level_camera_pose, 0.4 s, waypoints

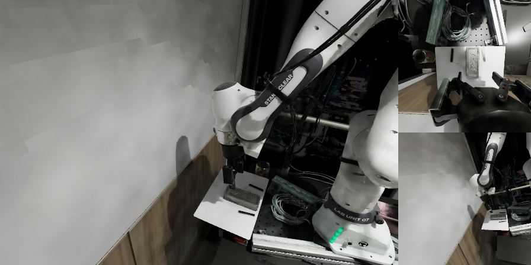R 134 572 585, 18 98 -10, -44 -2 -90, 88. Camera 717, 0 54 84, 100 0 0
R534643396518598490456498410088

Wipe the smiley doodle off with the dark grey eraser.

R535642397518598490456499410089
